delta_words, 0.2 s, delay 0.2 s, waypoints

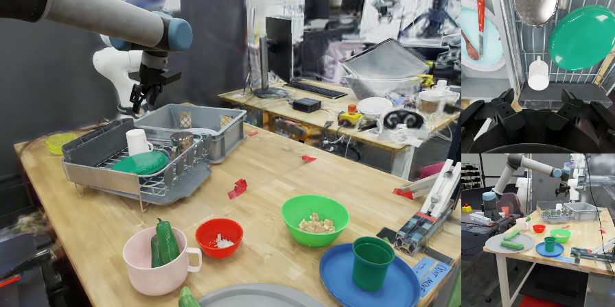R -304 294 1022, -37 91 16, -37 1 -93, 85. Camera 521, -2 42 90, 100 5 0

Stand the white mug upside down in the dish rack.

done
